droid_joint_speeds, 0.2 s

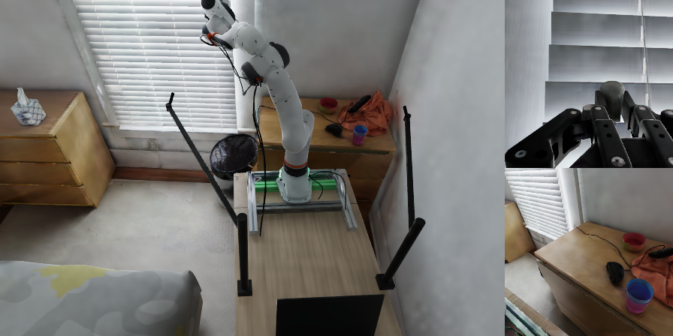R joints 67 25 -46 -73 -20 138 46, 733 376 565, 83 -7 -56, 8 100 -1, 21. Camera -1206 252 1310, 71 -2 -71, -3 -100 0

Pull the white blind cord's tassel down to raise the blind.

[0.11, -0.03, -0.10, -0.20, -0.08, 0.14, 0.11, 1.00]
